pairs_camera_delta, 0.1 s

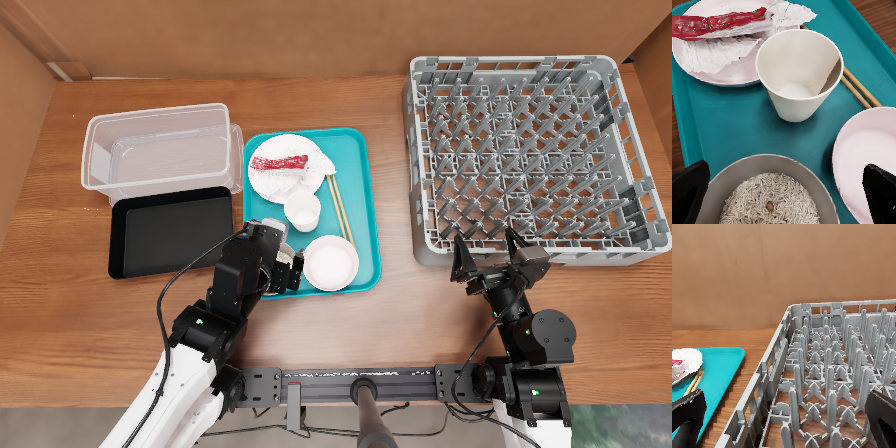R 260 25 628, -18 -91 37, 98 -14 15, 90. L -113 45 704, 25 -44 86, 95 30 -12, 90. Camera 792, -1 -33 -95

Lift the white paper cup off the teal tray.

L: position x=+12 y=-16 z=-6 rotation rx=+1.7 ry=+1.0 rz=+2.3
